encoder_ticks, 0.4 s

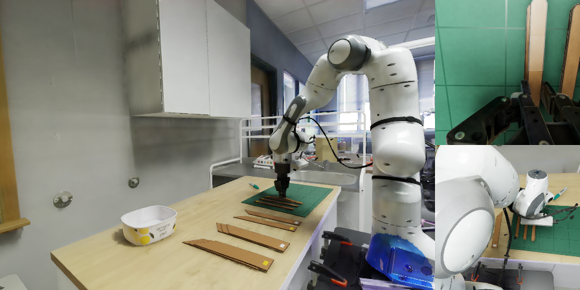R joints 0 4 -26 -145 3 148 -25, 411 -203 28, 0 1 -100, 7 100 1, 16. Camera 49 797 362, 60 -80 -7, -80 -60 -4
2048,2090,1748,396,2085,3736,1759,16

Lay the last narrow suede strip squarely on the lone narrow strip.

2049,2105,1751,405,2085,3747,1763,0
